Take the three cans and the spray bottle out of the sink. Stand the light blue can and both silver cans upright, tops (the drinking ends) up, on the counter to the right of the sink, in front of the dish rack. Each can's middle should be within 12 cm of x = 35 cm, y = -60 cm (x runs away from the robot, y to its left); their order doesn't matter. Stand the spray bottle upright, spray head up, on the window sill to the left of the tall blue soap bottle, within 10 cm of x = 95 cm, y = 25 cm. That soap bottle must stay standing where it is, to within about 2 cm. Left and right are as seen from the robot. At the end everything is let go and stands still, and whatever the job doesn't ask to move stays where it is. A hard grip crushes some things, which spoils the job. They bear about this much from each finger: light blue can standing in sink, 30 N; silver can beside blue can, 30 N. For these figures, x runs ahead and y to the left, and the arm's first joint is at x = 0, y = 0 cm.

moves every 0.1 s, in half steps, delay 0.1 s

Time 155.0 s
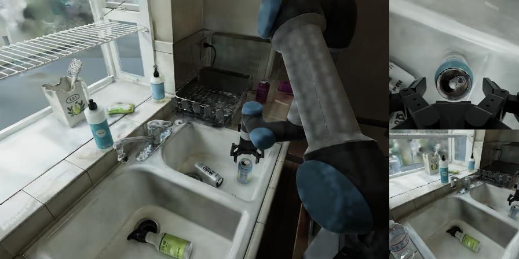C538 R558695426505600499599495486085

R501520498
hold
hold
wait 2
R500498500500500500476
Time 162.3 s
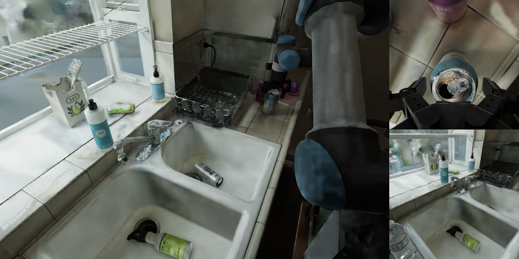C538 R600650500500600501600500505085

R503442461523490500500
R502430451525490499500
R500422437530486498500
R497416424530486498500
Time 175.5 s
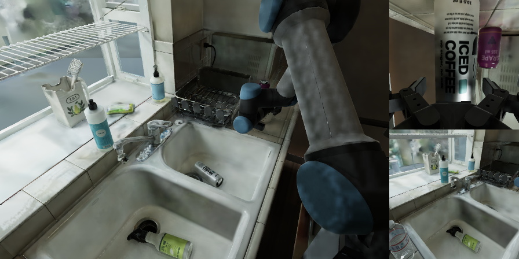C538 R591643485560509579420502561085

R417508386450478492500
R409504356443472489500
R416502340443472487500
R430498340447474489500
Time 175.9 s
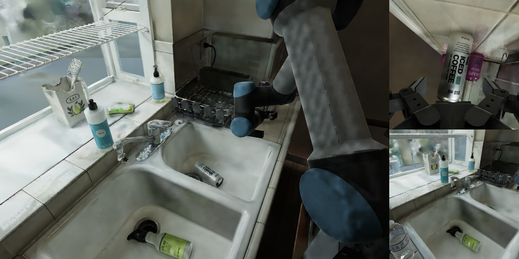C538 R578645463551531580414523546085

R449496362455480489500
R469494407471486493500
R485494458488492497500
R495494488
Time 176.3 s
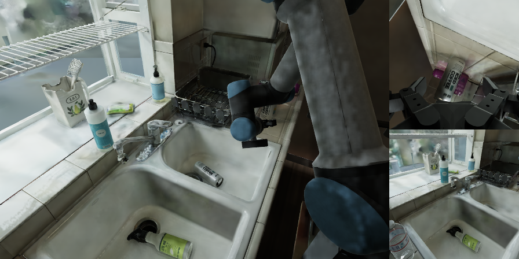C538 R569645440544548576411537527085

R498494499
R498496499
R498496499
R498496499
hold
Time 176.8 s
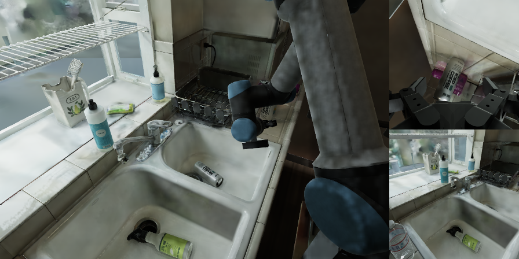C538 R569645440543548576411537527085

hold
hold
R493510502496496499500
R472538502488486499500
R446580501475470499500
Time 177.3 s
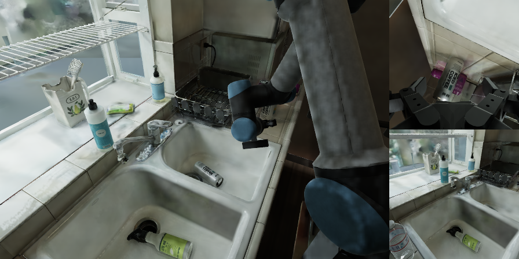C538 R568647440541550576411538523085

R416622494465454498500
R397650480461442499500
R384666464458434502500
R380668442457430504500
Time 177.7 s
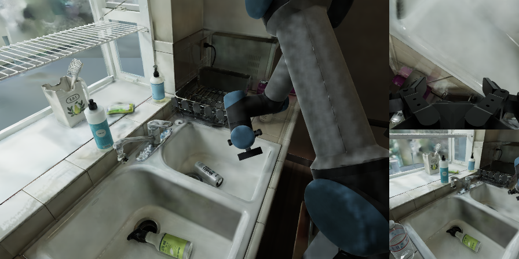C538 R550671438516567573410539483085

R382662428460430507500
R393644416466434509500
R410620417472444510500
R432590428479456508500
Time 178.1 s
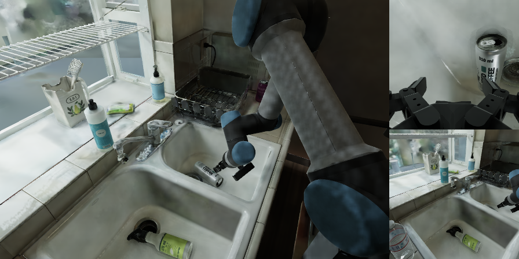C538 R532694426487580558422528444085

R458556450486474506500
R483526474493488502500
R497510491
R499506496
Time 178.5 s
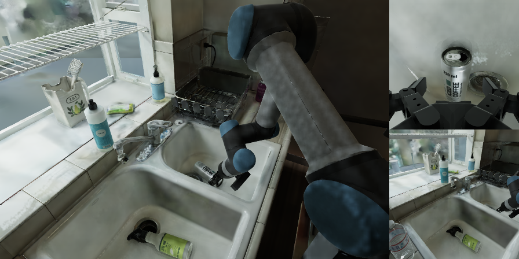C538 R524703419476584549431521430085

R501506496
R502506494
R502506494
R501506496
R501504498
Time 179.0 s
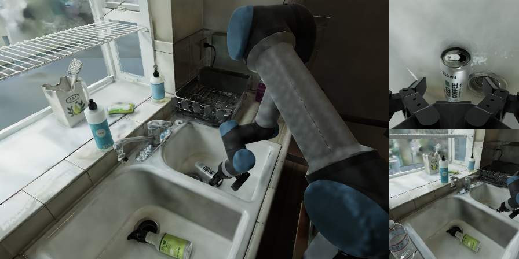C538 R524704418476584548432521430085

hold
hold
hold
R493526517
R476574545
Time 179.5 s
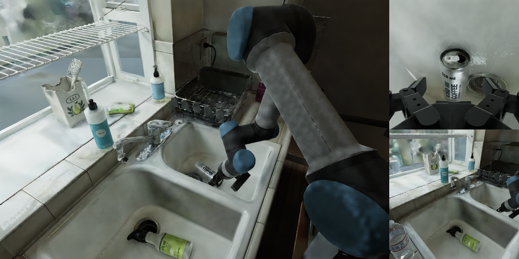C538 R524705419476584548432520430085

R472596554500502500500
R480564532
R496520507
R498498499
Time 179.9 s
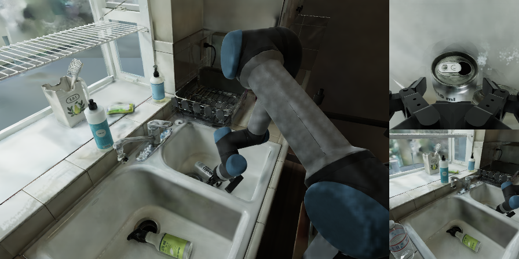C538 R521717425476584548431520430085

hold
hold
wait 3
R499498502500500500470
R499498502500500500470
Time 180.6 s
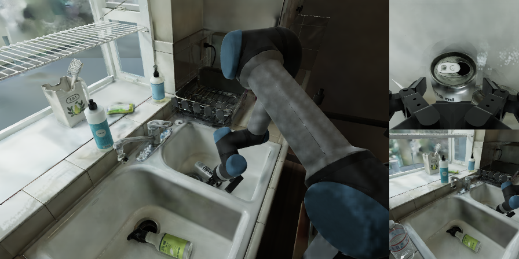C538 R520717425476584548431520430084

R499498502500500500471
R499498502500500500487
hold
hold
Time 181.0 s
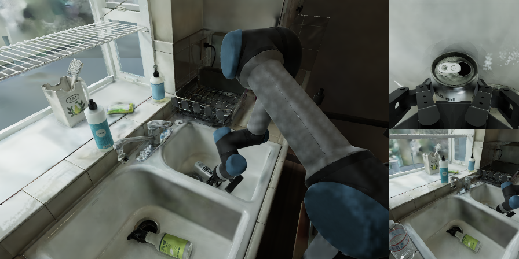C538 R520717425476584548431521430055

R501496502502500499500
R505488506503496497500
R507476510507492492500
R512464516508486486500
R517452522512482481500
R522442525516478475500
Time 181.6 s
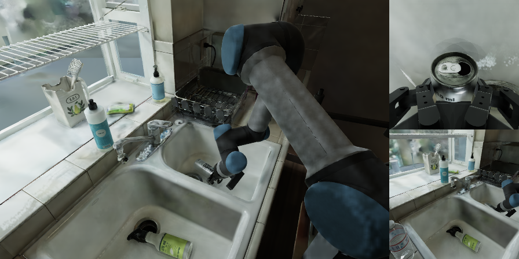C538 R522711428479583551439529427055

R528432527517474472500
R533424529518472468500
R536416527517470463500
R540410526518468459500
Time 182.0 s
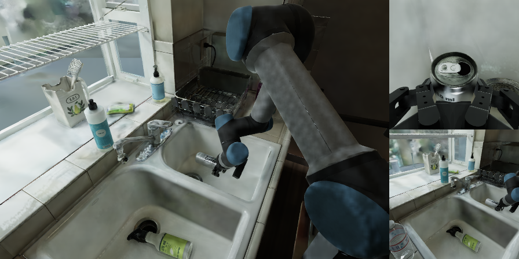C538 R527697433486581557460548422055

R543404525517466455500
R546400522518466453500
R549398517517466451500
R552398513515468450500
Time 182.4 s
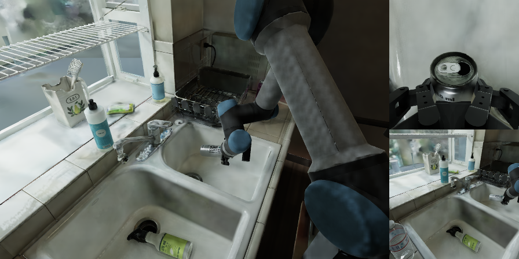C538 R534682437494577563489563423055

R553396510513468448500
R553398503511468447500
R555400497510470447500
R556404496507472448500
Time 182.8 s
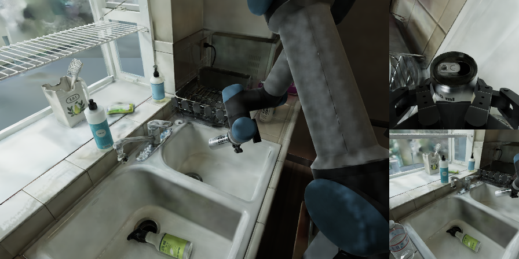C538 R543662438505572570527566430055

R555408491505474449500
R551412488504476451500
R549420483503478453500
R547428483502482457500
